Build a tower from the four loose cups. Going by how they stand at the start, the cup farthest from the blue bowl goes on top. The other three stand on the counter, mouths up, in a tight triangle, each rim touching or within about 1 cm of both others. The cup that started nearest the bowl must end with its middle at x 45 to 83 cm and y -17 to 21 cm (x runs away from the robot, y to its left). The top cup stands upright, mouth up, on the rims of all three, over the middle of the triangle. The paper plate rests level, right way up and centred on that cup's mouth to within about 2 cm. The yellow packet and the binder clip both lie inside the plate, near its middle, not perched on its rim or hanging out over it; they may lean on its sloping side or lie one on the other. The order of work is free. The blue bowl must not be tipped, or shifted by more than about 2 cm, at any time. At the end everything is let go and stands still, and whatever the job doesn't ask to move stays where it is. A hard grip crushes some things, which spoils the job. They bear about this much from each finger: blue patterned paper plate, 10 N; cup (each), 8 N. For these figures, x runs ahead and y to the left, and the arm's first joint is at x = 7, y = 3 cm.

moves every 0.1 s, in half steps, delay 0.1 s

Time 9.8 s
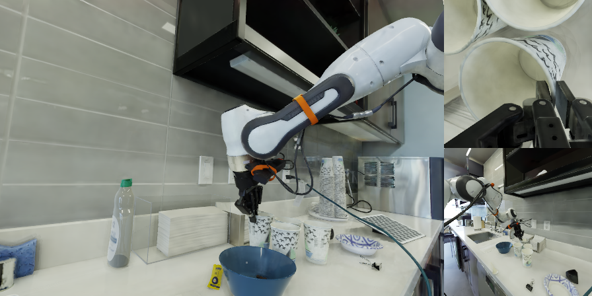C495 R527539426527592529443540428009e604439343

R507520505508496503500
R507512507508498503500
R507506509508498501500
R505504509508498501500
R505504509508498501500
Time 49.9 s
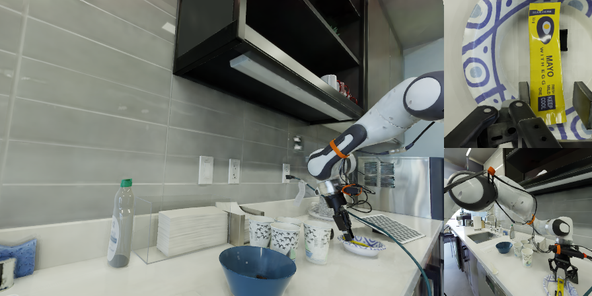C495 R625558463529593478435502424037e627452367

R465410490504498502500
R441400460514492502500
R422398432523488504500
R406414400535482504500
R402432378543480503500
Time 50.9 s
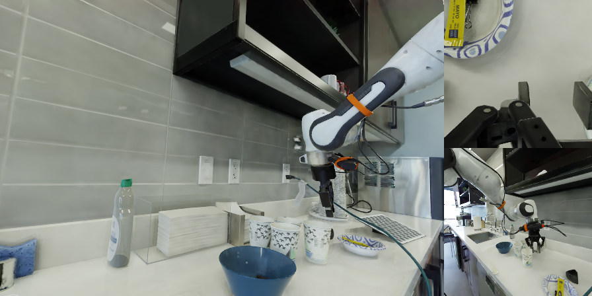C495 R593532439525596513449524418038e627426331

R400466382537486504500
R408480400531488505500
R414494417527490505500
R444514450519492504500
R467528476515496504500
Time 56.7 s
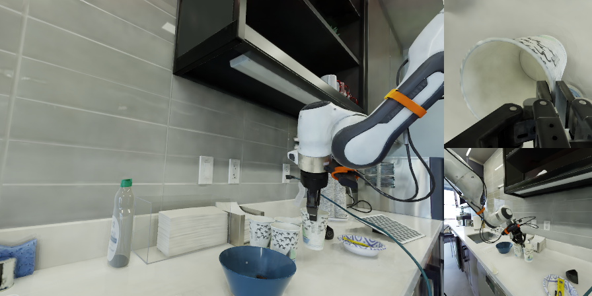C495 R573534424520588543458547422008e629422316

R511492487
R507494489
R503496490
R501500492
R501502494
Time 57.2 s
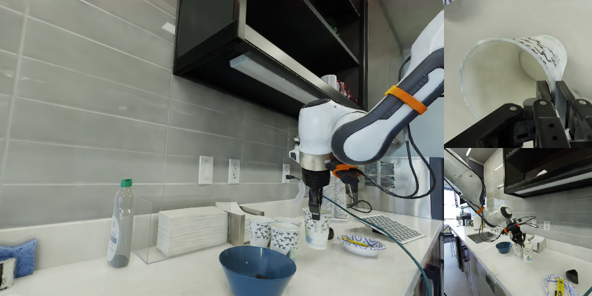C495 R574533422521589541457546422008e629421315

hold
hold
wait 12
R494480497500496500500
R489462489
R483422474498488500500
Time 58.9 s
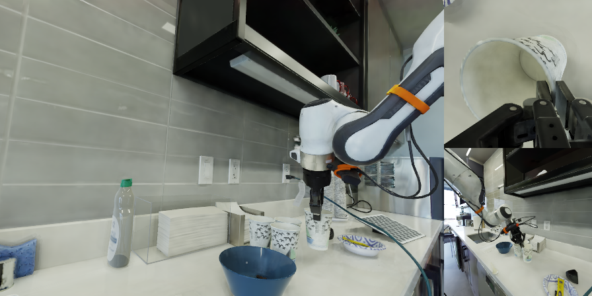C495 R574532422521589541457546422008e630421313

R479390458498482500500
R470364445498470498500
R465350438498460498500
R428382470498462498500
R396420506498468498500
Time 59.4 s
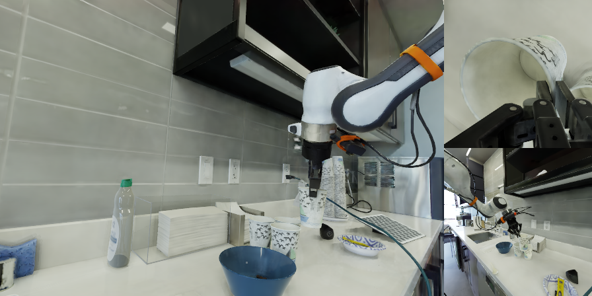C495 R567512414513589543470545416008e635420303

R381476535496476496500
R375520554493480495500
R401550549491484495500
R428560542493486495500
R455554533496490496500
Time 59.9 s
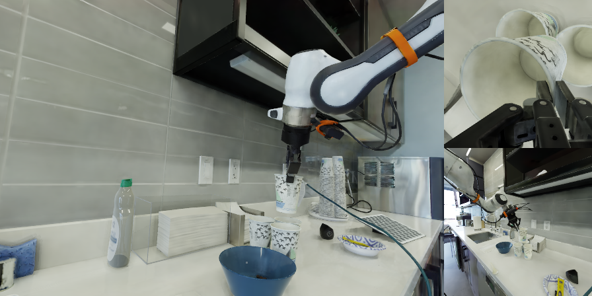C495 R548508417506590543483543411008e631421308

R473540525500494498500
R482522520
R488510517
R490504517
R490502517
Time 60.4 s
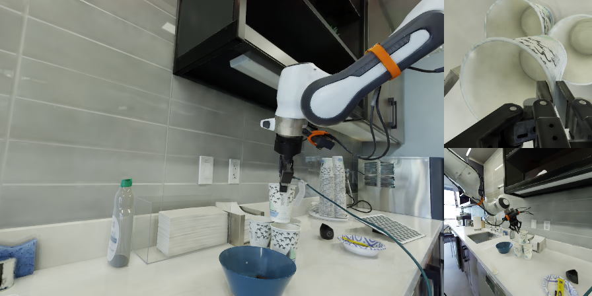C495 R546513418505591541485541410008e628421313

R490504515
R490504515
R489504513
R493504511
R495504507
R498502504
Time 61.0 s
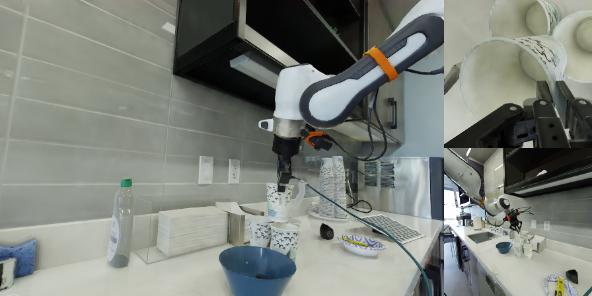C495 R545513420505590542487543411008e627422314

hold
hold
hold
hold
hold
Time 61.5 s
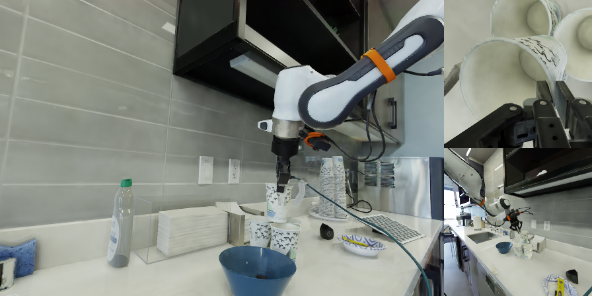C495 R545513420505590543486543411008e626422315

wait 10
R502498498500500500520
R502498498500500500520
R501478488500500500517
R500460480500500500508
R508436465
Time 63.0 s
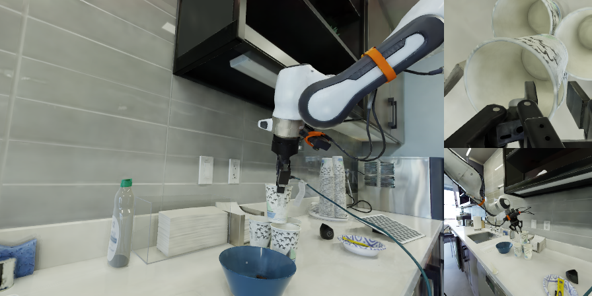C495 R544512420505590543486544411028e627422314

R521418451500502498500
R568444458507520491500
R609478470515534486500
R638536495522548481500
R651580517528554481500
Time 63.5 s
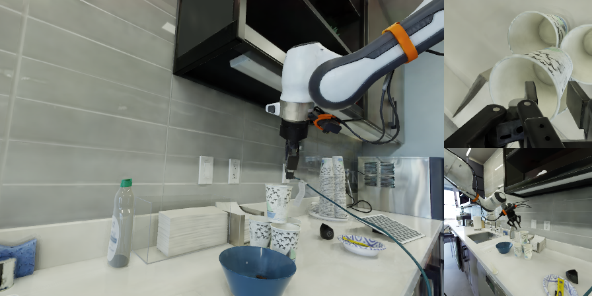C495 R553501417512586549478551416027e631420307

R649606534528554481500
R642616542528554481500
R632616550526550483500
R627616554524546485500
R623614559521540488500
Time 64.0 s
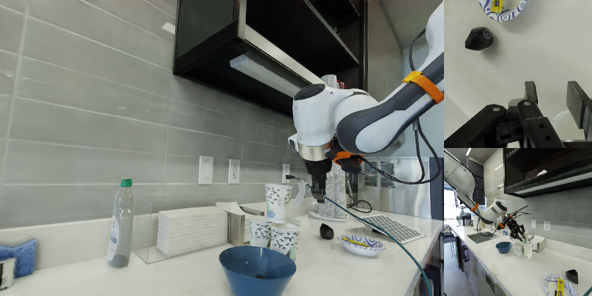C495 R581520424539573557461569439027e630421309

R624612563517536488500
R622612567513530490500
R621614571511526491500
R604612565509520493500
R583612561506516495500
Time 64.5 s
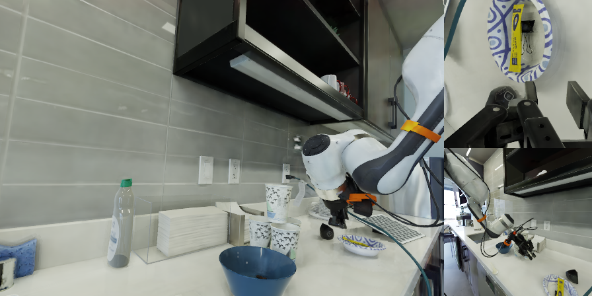C495 R607542435556562555455578457027e627424326

R552594551504510498500
R529576545502506500500
R510548533
R501526524
R498512518
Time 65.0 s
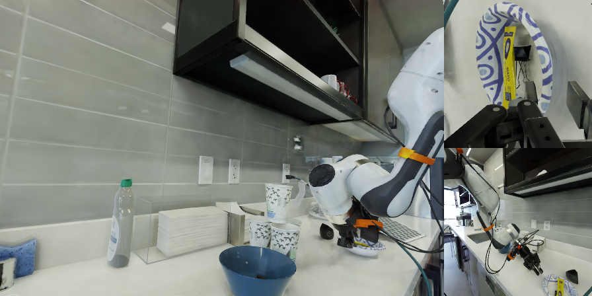C495 R615554440559561553454579460027e625429337

R498506516
R500506514
R499508512
R499508510
R499508508
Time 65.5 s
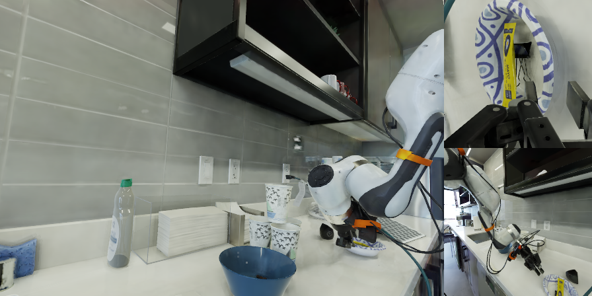C495 R615554442559561553454579460027e625429338

R498506504
hold
hold
R498498498
R500496498
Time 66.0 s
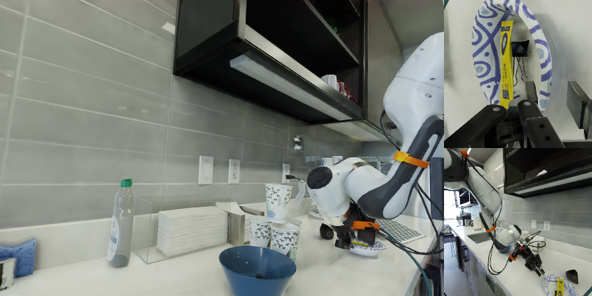C495 R615555443559561553454579460027e624430340

R502496498
R502496498
R502496498
R502496498
R502496498
R502496498
R502496498
R502496498
R502496498
R502496498
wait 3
R502500498
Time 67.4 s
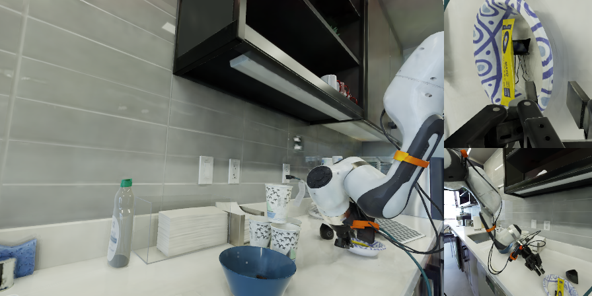C495 R614555443559561553454579460027e624430340

R502502496
R510510503
R519518508
R526528519
R531540529
R528544531
R522544534
R512540533
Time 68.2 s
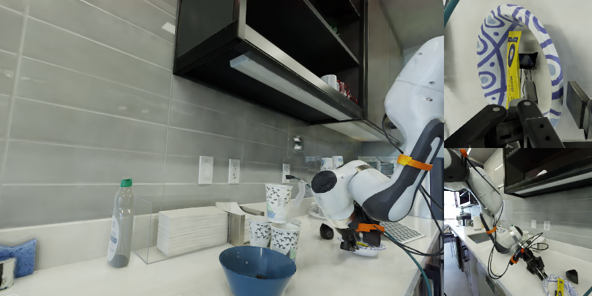C495 R620557444560560553456580460027e625431341

R506534532
R499530526
R497528525
R496526521501500506486
R494522519501500506486
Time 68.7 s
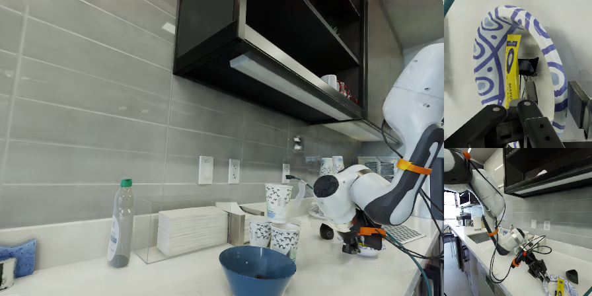C495 R623560446561560553456580460026e625432344

R494520519501500506488
R494520517
R496520517
R498518514
R497514510
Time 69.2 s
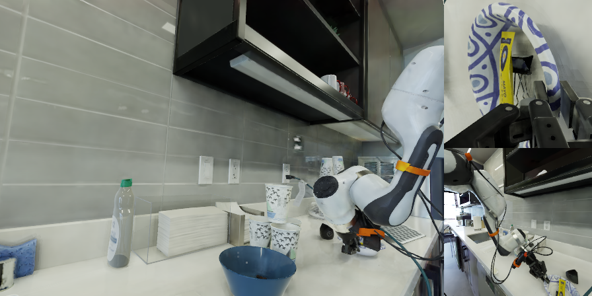C495 R622561448560561553454579460013e625433345

R497508506
R496502500
R496498498
R498498496
R500498498505498493500
